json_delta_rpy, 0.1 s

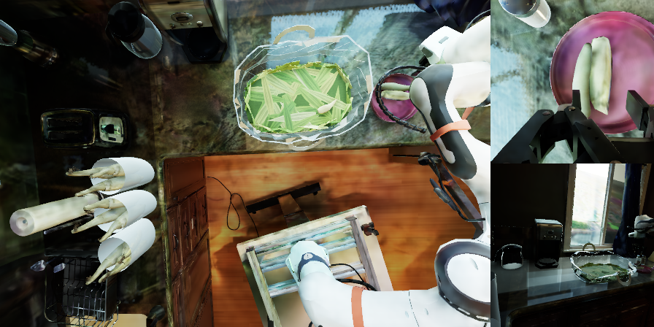R 547 -529 313, -4 -17 -98, -91 40 -3, 48. Camera 490 51 1066, -4 9 -100, -31 -95 -7

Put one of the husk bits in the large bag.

{"arm": {"position": {"x": -0.3, "y": -3.9, "z": -0.4}, "rotation": {"roll": -0.1, "pitch": 0.0, "yaw": -0.4}}}
